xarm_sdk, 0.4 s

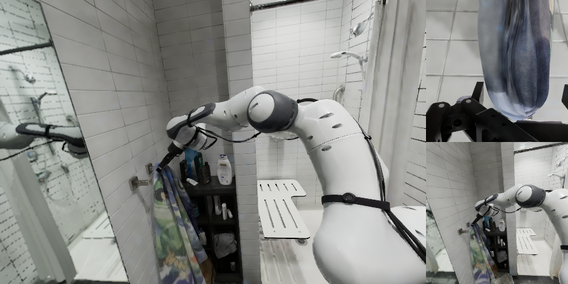R 713 433 422, 23 67 -71, -94 33 0, 85. Camera -165 320 757, 95 -19 -26, -23 -97 -11
arm.set_servo_cartesian([713.1, 432.5, 421.7, 179.7, 44.9, -109.7])
arm.set_gripper_position(850)

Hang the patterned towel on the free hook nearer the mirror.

arm.set_servo_cartesian([712.5, 431.6, 421.8, 179.5, 44.9, -109.7])
arm.set_gripper_position(255)
